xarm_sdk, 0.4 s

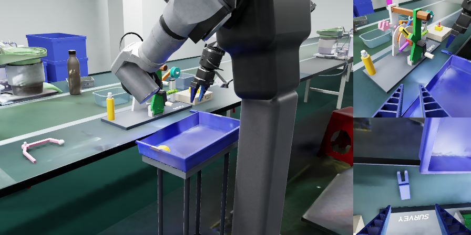R 328 -94 61, 16 17 -97, -14 98 14, 63. L 243 280 204, 64 -72 -27, -74 -67 0, 24. Camera -569 1004 473, 64 -69 -33, -73 -68 1
right.set_servo_cartesian([327.7, -94.5, 61.3, 171.6, 10.4, -173.3])
right.set_gripper_position(519)
left.set_servo_cartesian([243.1, 279.9, 204.4, -179.8, -74.1, -48.3])
left.set_gripper_position(200)

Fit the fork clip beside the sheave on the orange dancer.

right.set_servo_cartesian([336.0, -99.9, 62.7, 180.1, 15.2, -170.1])
right.set_gripper_position(521)
left.set_servo_cartesian([243.2, 279.8, 204.4, -179.7, -74.1, -48.3])
left.set_gripper_position(205)
